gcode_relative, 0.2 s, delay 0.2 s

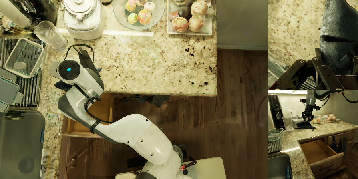R 723 398 143, 14 23 -96, -93 -31 -21, 42. Camera 511 139 1044, 11 -3 -99, -16 -99 1

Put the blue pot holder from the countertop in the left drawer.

G91 G1 X-27.8 Y4.9 Z-0.2 A-0.6 B-0.5 C3.4 S2.9
